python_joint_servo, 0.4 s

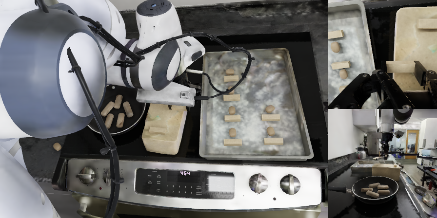R joints 12 16 -16 -133 8 150 -7, 530 -47 128, 3 -1 -100, 9 100 0, 47. Camera -4 -208 872, 56 22 -80, 14 -98 -17
arm.servo_j([0.209, 0.276, -0.286, -2.316, 0.148, 2.616, -0.116])
arm.gripper.move(0.047)

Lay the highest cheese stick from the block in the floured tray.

arm.servo_j([0.019, 0.546, -0.286, -1.989, 0.153, 2.538, -0.355])
arm.gripper.move(0.008)
